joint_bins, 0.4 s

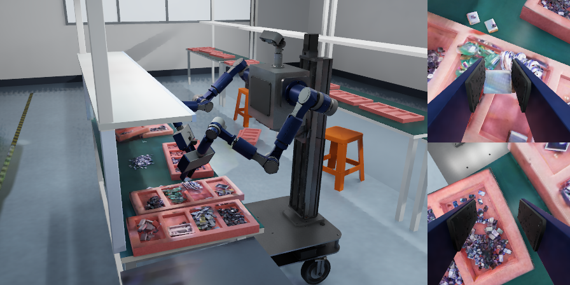R joints -39 98 70 -48 32 113 -122, 406 -80 97, -36 23 -90, 52 86 1, 50. L joints -115 -96 117 -97 -26 92 29, 513 122 106, 23 -52 -82, -91 -42 1, 31. Camera 940 1678 857, -32 -88 -34, -94 34 0

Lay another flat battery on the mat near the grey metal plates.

125 128 120 118 130 136 121 149 124 118 134 141 138 120 120 36
